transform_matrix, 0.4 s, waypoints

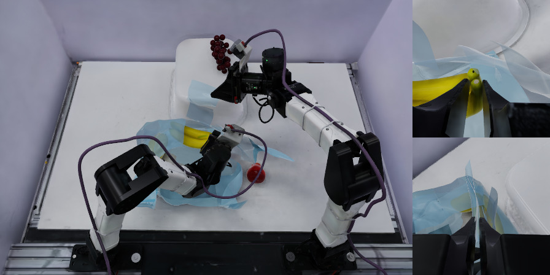R 412 -8 259, 31 92 -26, 83 -39 -40, 6. L 363 -11 85, 95 -18 -24, -26 -89 -38, 14. Camera -168 12 974, 51 1 -86, 0 -100 -1
right matrix: 0.464 0.830 0.308 0.412 0.092 -0.392 0.915 -0.008 0.881 -0.397 -0.258 0.259; gripper: 0.006
left matrix: 0.142 -0.261 0.955 0.363 -0.426 -0.887 -0.179 -0.011 0.894 -0.381 -0.237 0.085; gripper: 0.014

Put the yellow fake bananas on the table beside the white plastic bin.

right matrix: 0.465 0.833 0.301 0.411 0.093 -0.384 0.918 -0.009 0.881 -0.398 -0.256 0.259; gripper: 0.000
left matrix: 0.156 -0.248 0.956 0.290 -0.335 -0.924 -0.185 -0.001 0.929 -0.292 -0.227 0.118; gripper: 0.000
